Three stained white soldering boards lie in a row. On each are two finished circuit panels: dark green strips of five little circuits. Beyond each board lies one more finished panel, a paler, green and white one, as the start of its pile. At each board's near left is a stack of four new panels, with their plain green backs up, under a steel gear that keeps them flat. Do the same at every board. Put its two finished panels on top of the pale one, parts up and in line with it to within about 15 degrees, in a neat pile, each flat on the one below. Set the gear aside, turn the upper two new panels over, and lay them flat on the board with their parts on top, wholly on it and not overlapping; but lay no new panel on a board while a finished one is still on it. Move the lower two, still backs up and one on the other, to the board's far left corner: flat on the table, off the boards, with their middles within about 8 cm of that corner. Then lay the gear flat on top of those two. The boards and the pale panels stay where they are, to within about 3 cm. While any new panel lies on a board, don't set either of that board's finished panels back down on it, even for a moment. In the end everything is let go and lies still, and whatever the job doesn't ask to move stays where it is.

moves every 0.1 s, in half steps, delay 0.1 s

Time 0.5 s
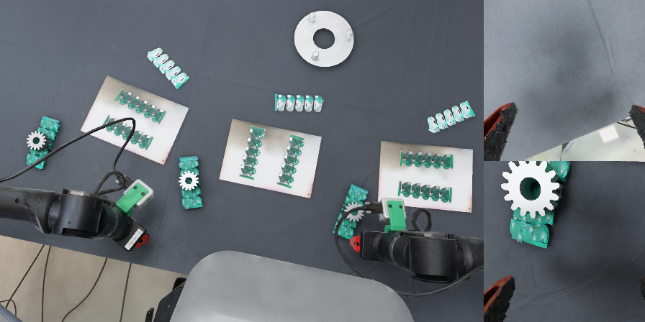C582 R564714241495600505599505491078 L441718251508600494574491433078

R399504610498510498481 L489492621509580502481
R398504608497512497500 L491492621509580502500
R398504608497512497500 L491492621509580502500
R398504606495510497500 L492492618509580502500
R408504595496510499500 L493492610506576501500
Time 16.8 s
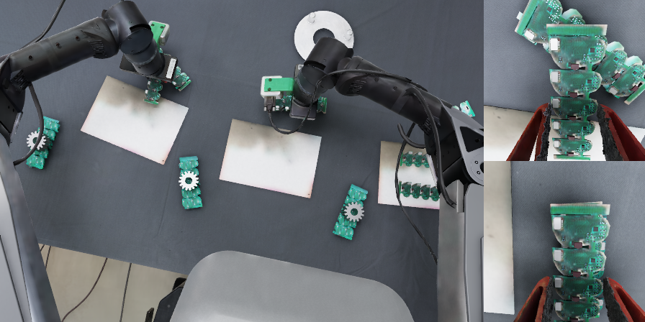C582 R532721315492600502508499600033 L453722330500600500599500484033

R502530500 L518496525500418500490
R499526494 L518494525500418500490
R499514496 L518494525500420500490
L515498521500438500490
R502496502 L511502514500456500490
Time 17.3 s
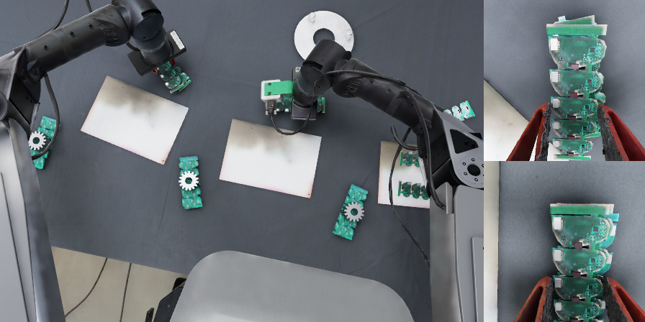C582 R532727315492600500504500600033 L457722336499600501583500555033

R504496501 L504516507498478500490
R504496501 L498528502498494500490
R502496502 L495528497
R502496502 L494522493
R504498501 L493510495
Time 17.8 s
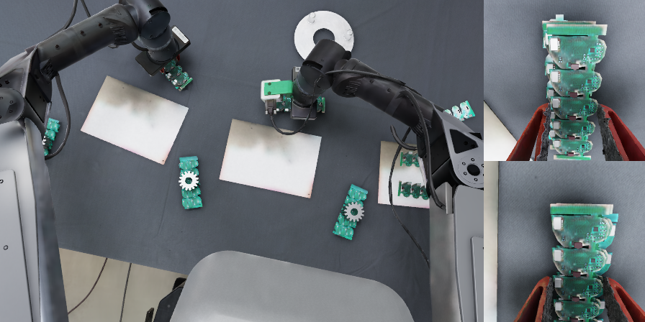C582 R532727315492600500504500600033 L460726338500600500574500568033

L492502500
L490502500
L490502500
L490502500
L492500500
L494500499
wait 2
R500500500500500500514 L500500500500500500514
R500498500500500500514 L500500500500500500514
R498494500500500500510 L500496500500500500509
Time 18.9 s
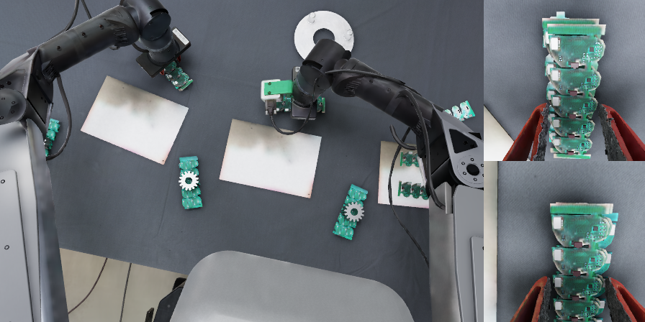C582 R532727316492600500504500600040 L460727338500600500574500568040

R498492500 L500492500
R505472495 L493470495500502500500
R514452491 L483450489500506500500
R548460477502500500506 L450454478502520500516
R585480466502502498506 L420468462502530498516
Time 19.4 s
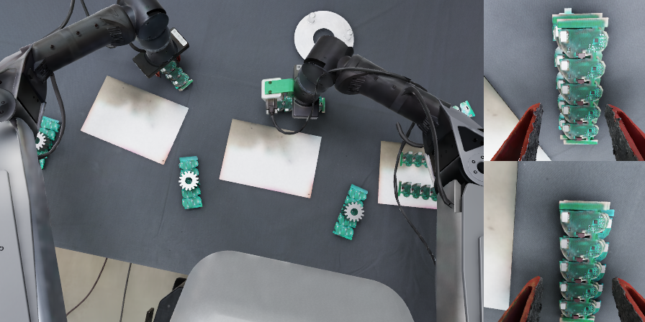C582 R533720314492600501503499600047 L458722335500600500578500563049

R620498448499504496500 L385482441500538500509
R635500441499506496500 L366486428500542500500
R642500435497506497500 L359490424498544502500
R642500435497506497500 L359490424500544502500
R640500436499506494500 L363488423500542500500
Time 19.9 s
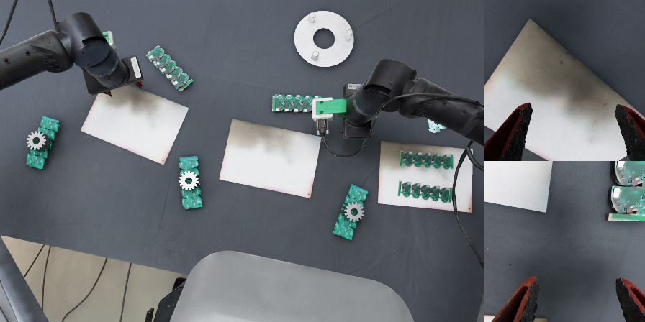C582 R560718302495600501505499600051 L434717320500600500597500525061

R637498434499506494500 L363488421500542500500
R637498434499504496500 L362488419500542502500
R637498434499506496500 L364488419498542502500
R617500442499506496500 L378488426498536502500
R596500451 L392490433500530500500
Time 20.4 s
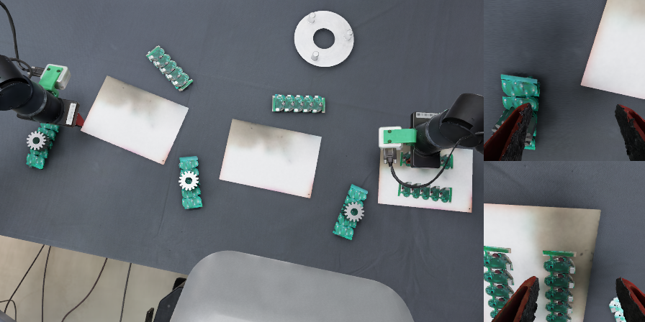C582 R592717287500600500507500600051 L404715302500600501598501479061

R556508468 L429500454500518500500
R527516482 L456508468498504500500
R505514493 L485510485
R497508497 L499506494
R496504499
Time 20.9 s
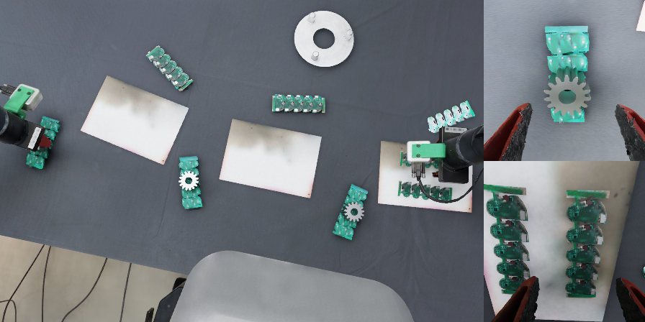C582 R603718281501600500508500600051 L390715294499600501594501467061

R496502499
R496502499
R496502499
R496502499
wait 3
R504508509 L495508503
R506516519 L489516506
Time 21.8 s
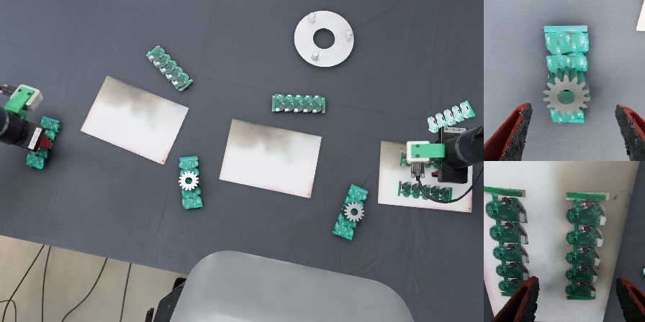C582 R603719281500600500508500600051 L390715294499600501594501467061

R505534513 L491532504
R497546507 L498544500
R498542498 L502536498
R498532498 L500524498
R498516502500502500471 L498512500500502500468
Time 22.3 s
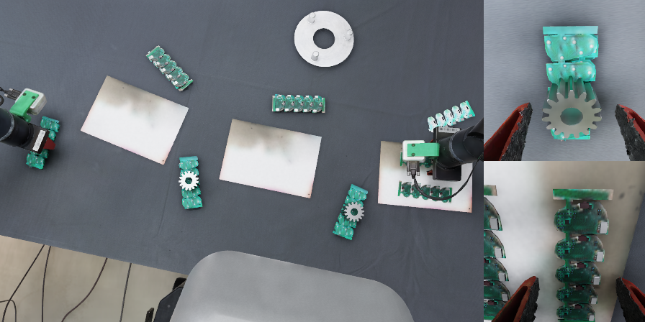C582 R604727283500600500509500600051 L390722294500600500595500468061

R498506500500502500471 L498504502500502500468
R498500502500500500483 L498502502500500502481
R498500502500500500490 L500500502500500502489
R498500502500500500490 L502500502500500500489
R498500502500500500490 L502500502500502500489
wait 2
R500484502 L503486503
R500468502 L504472507
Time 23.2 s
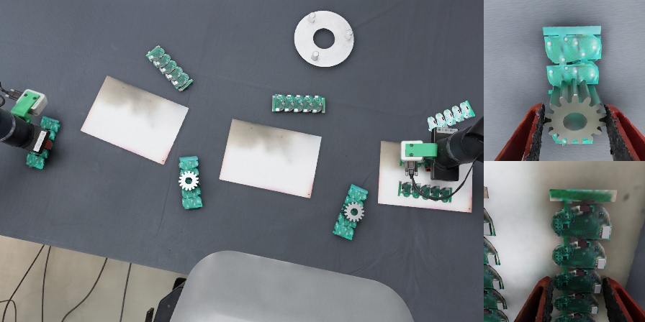C582 R604728283500600500509500600033 L389723294499600500594501467042

R515460521500486500490 L511472534
R531460538500476498490 L523478561
R556476570502464498490 L539486596
R569490592500448500490 L551490616
R560498589500456500490 L551498604
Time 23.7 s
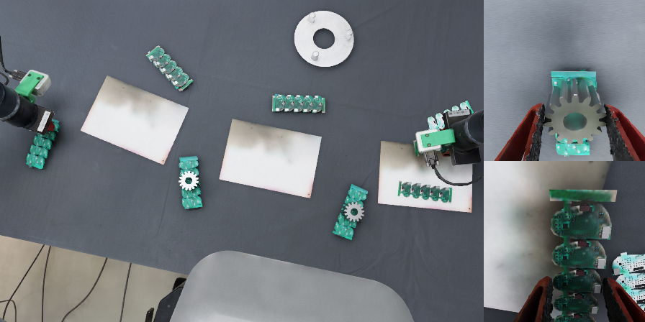C582 R612722293500600500483500599033 L393720306498600499595501467042

R545498578502466500490 L546502580
R520514547500480502490 L527518541
R507528523500494500490 L508528519
R499530506 L497526503
R498530498 L494520499
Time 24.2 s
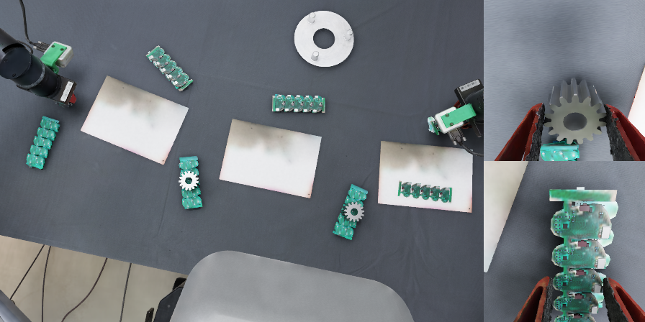C582 R620725307500600501462500592033 L401724319500600500594500466042

R502514498 L494506501
R502504498 L493500504
L495496503
L495496503
L495496503
L492496502
L495496503
L497496503
L498498502
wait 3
R502500500500500500514 L500498500500498500514
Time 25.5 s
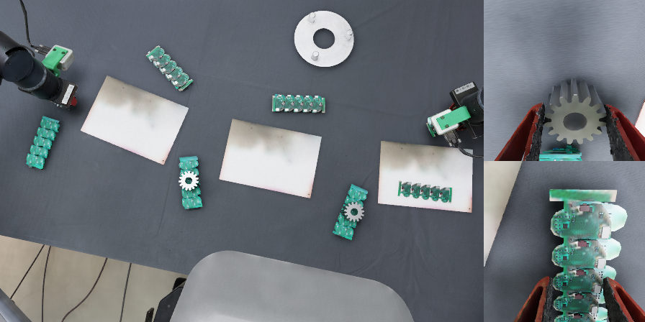C582 R620727306501600500462500592033 L400726319500600500594500466042

R500500500500500500514 L500498500500498500514
R500496500500500500510 L500496500500500500509
R500492500 L499496496
R496470493500502500500 L506472491
R493446487500506500500 L512452487500496500500
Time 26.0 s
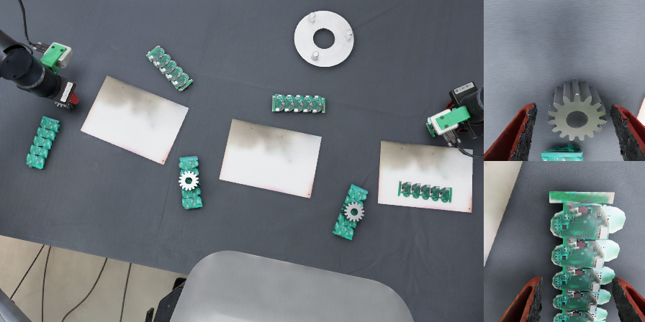C582 R619727306500600500462500592046 L400724320500600500594500466054

R484452454500518500506 L543458470500492500507
R474472424500528500506 L568474453500488500507
R464490389498534500500 L596490433500488498500
R458494372498540500500 L612496421498488498500
R458494368498540500500 L617498414496488499500
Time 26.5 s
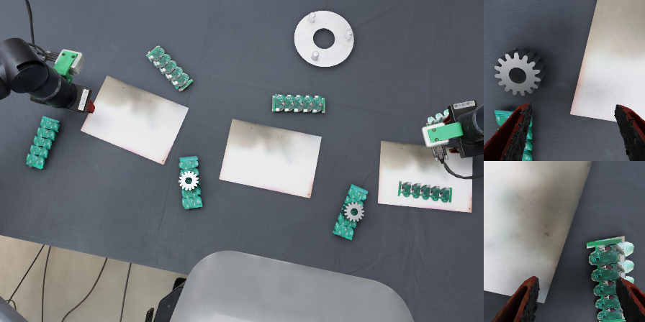C582 R610718291500600502486498599051 L414716310500600502598501479061

R458492372498540498500 L621500413498488498500
R469496400498530498500 L625500414498490498500
R479502429498518500500 L626500412496490499500
R492508463500510498500 L628500411498490498500
R500512482 L630498411498492498500
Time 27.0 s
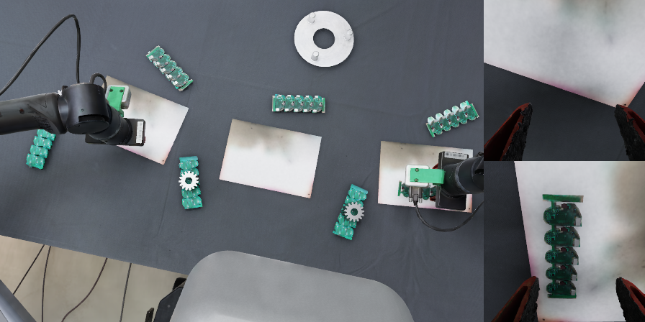C582 R601718268500600501514499599051 L442715291500600502600500497061

R503510493 L626498412496492499500
R501504496 L623498417498494498500
L596504433498498498500
L573508448498502498500
L537512470
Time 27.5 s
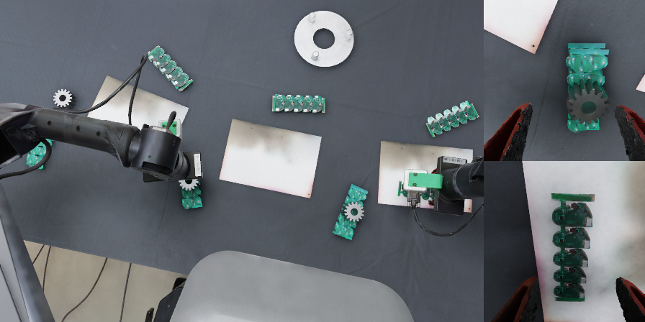C582 R601719267500600501514499599051 L468714275500600501600500508061

L514516481
L501512487
L500508490
L501504494
L499504494
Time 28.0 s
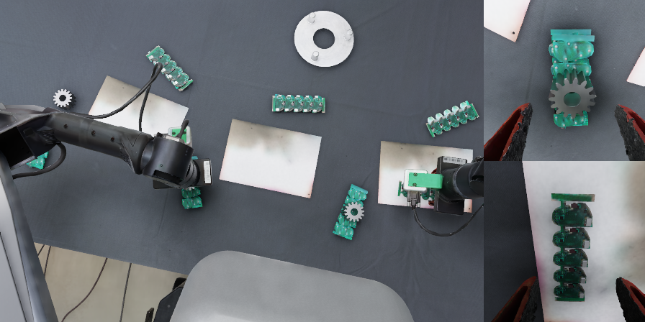C582 R601719267500600501514499599051 L471715273500600501600500507061

L498504492
L498504492
L499504494
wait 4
R502508498498502502500 L500508502
R505516495 L501516504
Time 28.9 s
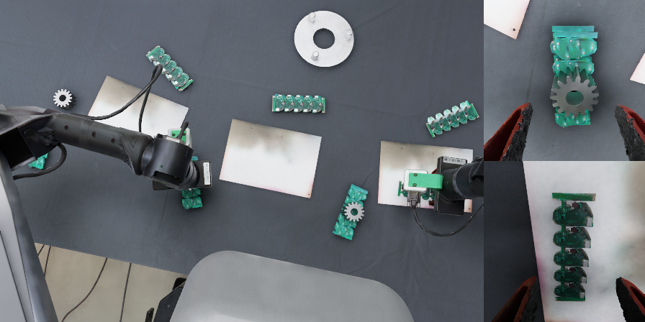C582 R601719266500600501514499599051 L471716272500600501600500507061

R503534497 L500530502
R502544500 L500540500
R500540500 L501534496
R497530503 L503522493
R495514505502500500471 L503510497498500498469
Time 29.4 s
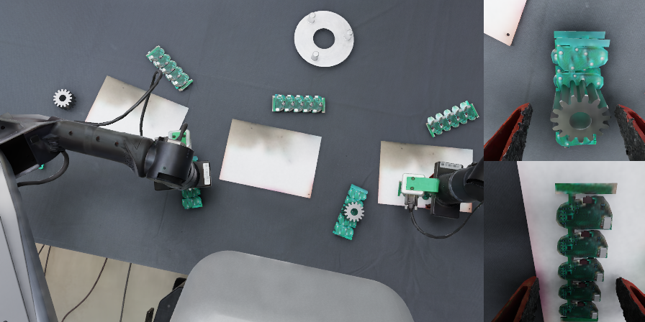C582 R602727265500600499516501599051 L470722272499600501600501508061

R497504503502500500471 L504504499498500498469
R497500503502500502483 L502500500500500498482
R498500502500500502490 L498500500500500500489
R498500502500500500490 L500500500500500500489
R497500503502500500490 L500500500500500500489
hold
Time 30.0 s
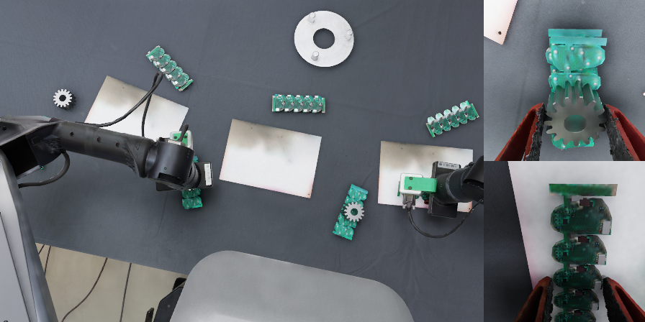C582 R602728265501600500517500599033 L471723272500600500600500508042

hold
hold
R500484502 L500486502
R500468502 L501472504
R511456522500492500490 L505470534
R523450540500486500490 L512474565
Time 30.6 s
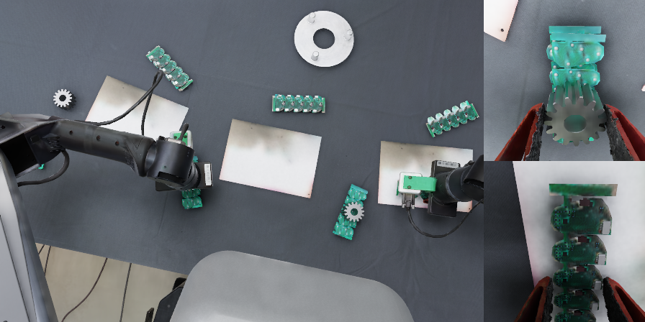C582 R601725266500600500514500599033 L471721272500600499600500508042

R541468577502476498490 L515486591
R551486606500464498490 L519492598
R551496622500460500490 L515508570
R548496631502460500490 L511520541
R544496619502464500490 L507530513
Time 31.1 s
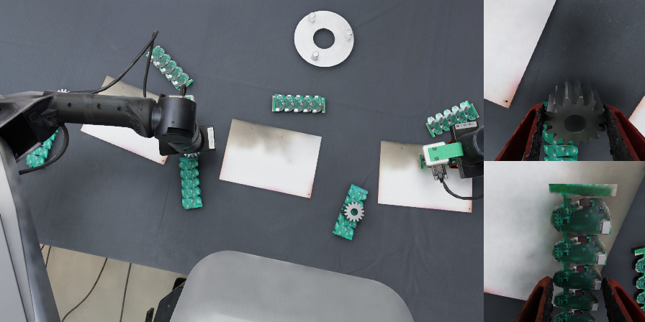C582 R614720287501600500483500598033 L473721290500600500600500509042

R535496607500468502490 L507534503
R518510574500480502490 L504522499
R506520546502492500490 L504512499
R497530517 L504512499
R497536505 L504512499
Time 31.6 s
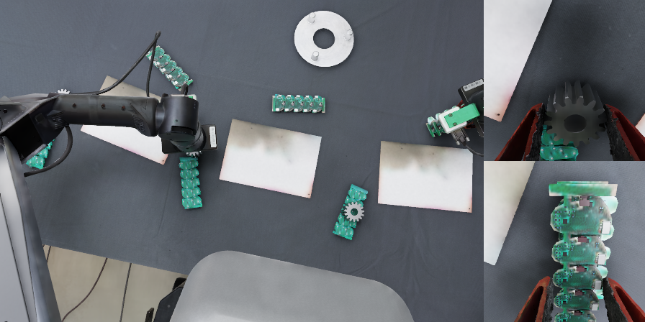C582 R621722306501600501462499593033 L473724291499600500600501508042

R498526498 L504512499
R500510500 L504512499
L504512499
L504512499
L504512499
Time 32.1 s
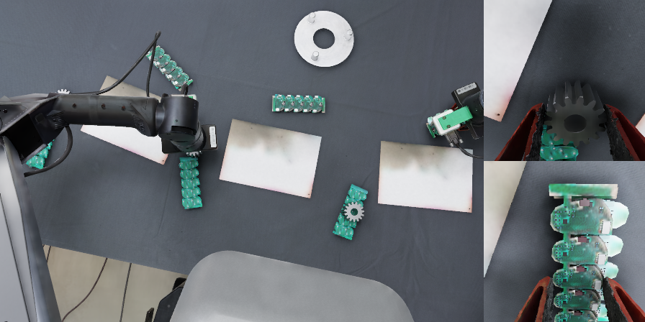C582 R620727306500600500463500593033 L473724291499600500600501508042

L504512499
L504512499
L504512499
L504512499
L504512499
R500500502500500500514 L504512499500500498514
R500500500500500500514 L504512499500500498514
R500496500500500500509 L501502496498500500510
R500492500 L502490502
R493470495497504503500 L499468494
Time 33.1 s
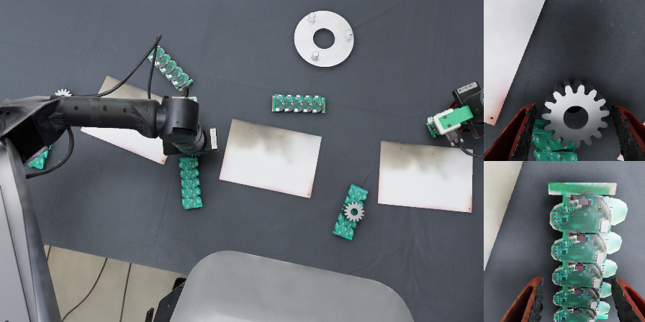C582 R621726307500600500462500593045 L474726290500600500600500508054

R484450493493506506500 L497448486
R452452486479522517513 L489454459
R427464475469536525513 L480472435502504500500
R395474469458546535507 L478494437
R370476466451552541500 L482508455
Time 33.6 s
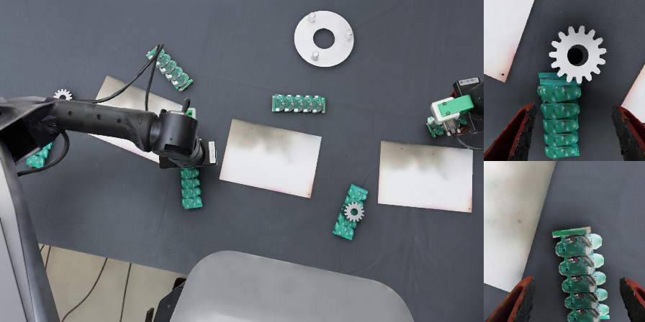C582 R609717303484598486482512598057 L473719281501600500600499506055

R368476465450554541500 L489510478
R370476464450554543500 L494508491
R373478460448554544500 L496502501
R375480459448554542500 L496500501
R375480461450554541500 L496498501
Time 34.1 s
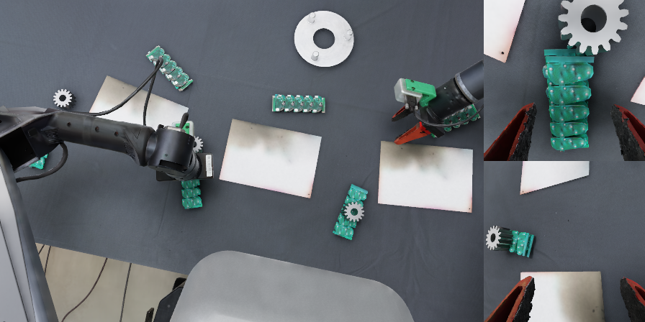C582 R576709295437570468518554582057 L472721276501600499600499505055

R377478459450554543500 L497498503
R386478455448556544500 L497498503
R388478454448556544500 L497498503
R388478454448556542500 L497498503
R386478455448556542500
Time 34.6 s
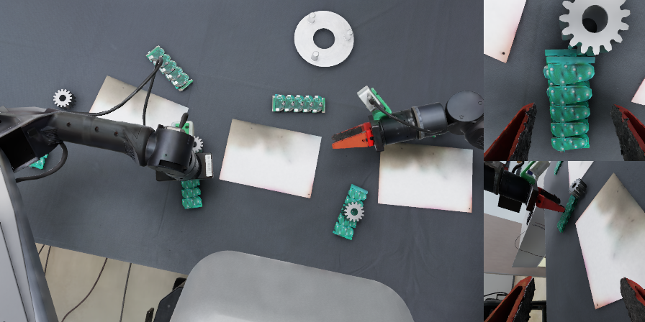C582 R542702287404527489521590537057 L472721276501600499600499506055

R399480456455548538500
R413484457460540533500
R445490473474524520500
R471496480484510512500
R491498496493506506500
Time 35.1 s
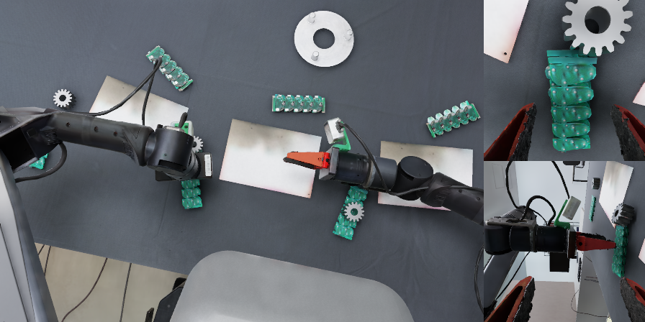C582 R521697280402501519502600503057 L471721276500600500600500506055

R497498495
R499502496
hold
hold
hold
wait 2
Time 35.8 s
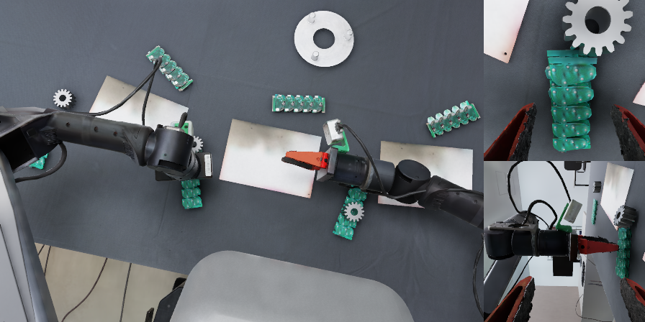C582 R520697280402500521500600500057 L471721277500600500600500506055

hold
L500506500
L498512502
L498524502
L498534500
L500528498498498500492
L501518496498498500492
L502508498500500500495
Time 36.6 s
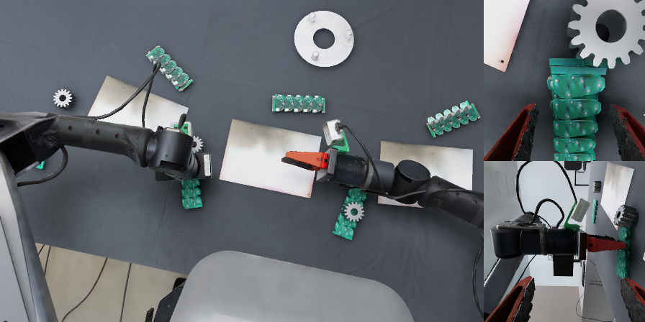C582 R520697280402500521500600500057 L470725277500600500600500507050

L502506500
L502504500
L502504500
L502504500
hold
hold
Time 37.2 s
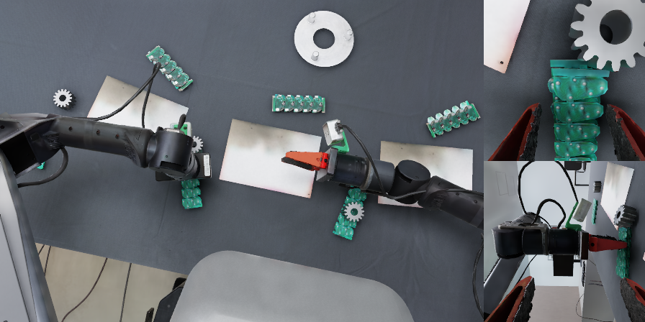C582 R520697280402500521500600500057 L470726277499600500600501507047

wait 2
L504502499
L506502501
L506502499500500500478
L504500499500500500478
L502500500500500500488
L502500500500500500489
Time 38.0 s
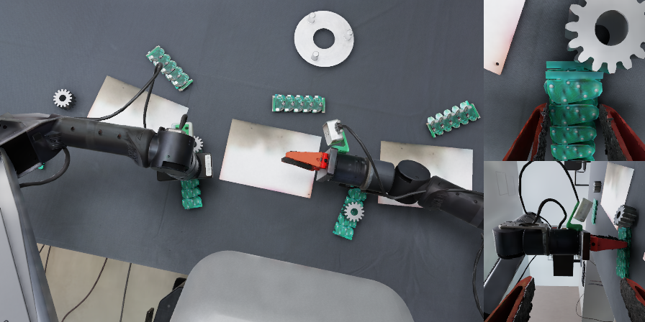C582 R520697280402500521500600500057 L471726277500600500600500507036

L502484500500500498489
L502468500500500498489
L511456504499502488490
L521450510499504478490
L530458518498504464490
L542464524498504451490
L542468524497504446490
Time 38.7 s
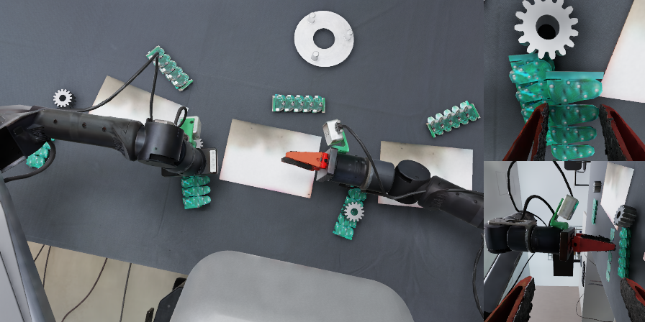C582 R520697280402500521500600500057 L480717278522598498598478502036

L540470526496502444490
L540472526494502444490
L540476524492502444490
L543478521492502444490
L545478521492502444490
